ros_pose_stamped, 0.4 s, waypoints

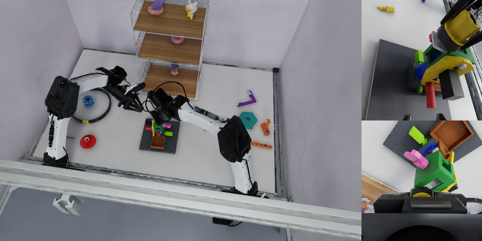R 283 5 158, 41 34 -85, -70 71 -5, 34. L 322 106 128, -32 -85 -43, -86 6 51, 21. Camera -390 -180 1202, 53 7 -84, 15 -99 1
right_pose: {position: {x: 0.2829, y: 0.0048, z: 0.1581}, orientation: {x: -0.369, y: 0.887, z: 0.081, w: 0.264}}
right_gripper: {position: 0.0336}
left_pose: {position: {x: 0.3222, y: 0.1059, z: 0.1278}, orientation: {x: 0.665, y: -0.520, z: 0.162, w: 0.510}}
left_gripper: {position: 0.0213}

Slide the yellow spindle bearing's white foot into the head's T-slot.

right_pose: {position: {x: 0.2670, y: 0.0054, z: 0.1479}, orientation: {x: -0.394, y: 0.888, z: 0.095, w: 0.217}}
right_gripper: {position: 0.0000}
left_pose: {position: {x: 0.3222, y: 0.1058, z: 0.1280}, orientation: {x: 0.665, y: -0.521, z: 0.162, w: 0.510}}
left_gripper: {position: 0.0212}
